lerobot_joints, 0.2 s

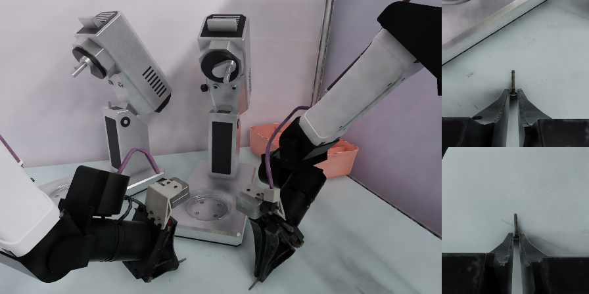R joints 21 107 54 -46 -50 -103, 212 -114 19, -37 68 -63, 88 47 0, 7. L joints -38 102 30 39 19 13, 278 28 19, 41 -74 -53, -87 -49 0, 7. Camera -114 55 399, 89 -25 -38, -27 -96 2
{"right_j1.pos": 20.6, "right_j2.pos": 107.0, "right_j3.pos": 53.5, "right_j4.pos": -46.3, "right_j5.pos": -50.1, "right_j6.pos": -102.8, "right_grip.pos": 8, "left_j1.pos": -37.9, "left_j2.pos": 102.5, "left_j3.pos": 29.7, "left_j4.pos": 39.0, "left_j5.pos": 19.1, "left_j6.pos": 13.1, "left_grip.pos": 8}

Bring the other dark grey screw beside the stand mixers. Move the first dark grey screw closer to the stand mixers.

{"right_j1.pos": 21.1, "right_j2.pos": 106.6, "right_j3.pos": 53.8, "right_j4.pos": -47.3, "right_j5.pos": -49.2, "right_j6.pos": -102.6, "right_grip.pos": 0, "left_j1.pos": -37.9, "left_j2.pos": 102.5, "left_j3.pos": 29.7, "left_j4.pos": 39.0, "left_j5.pos": 19.1, "left_j6.pos": 13.1, "left_grip.pos": 0}
